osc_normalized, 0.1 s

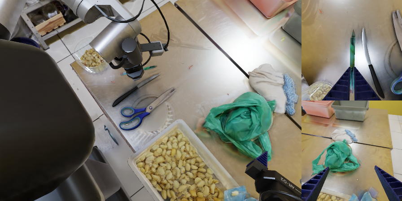R 439 -315 256, 79 23 -57, 28 -96 1, 103. L 344 183 63, 24 6 -97, -30 -94 -13, 10. Camera 166 -143 785, 20 26 -94, 82 -58 1

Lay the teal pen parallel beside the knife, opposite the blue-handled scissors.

[0.000, 0.000, 0.000, 0.000, 0.000, 0.000, -1.00, -0.042, 0.042, -0.003, 0.031, -0.006, 0.110, 1.00]
